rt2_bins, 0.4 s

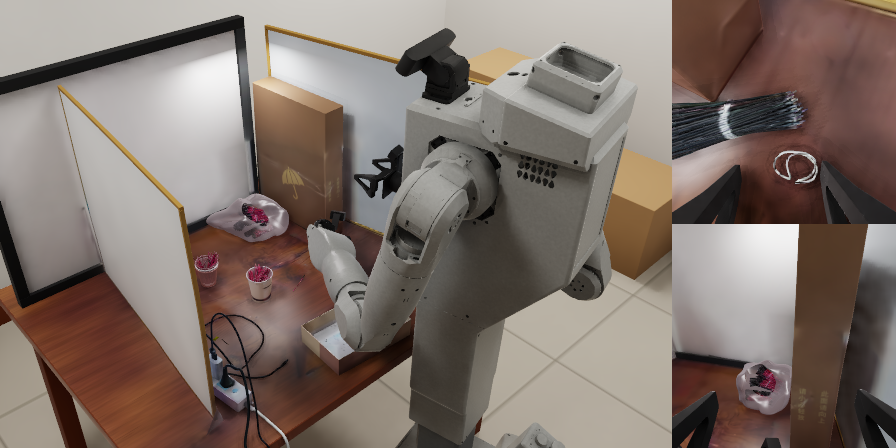R 440 -245 316, 100 1 5, 1 -100 2, 89. L 527 -220 14, 23 -62 -75, -94 -33 -1, 52. Camera -518 1233 1337, 48 -67 -56, -81 -58 0

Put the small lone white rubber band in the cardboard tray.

0 128 128 128 128 128 128 3 125 124 127 127 128 127 134
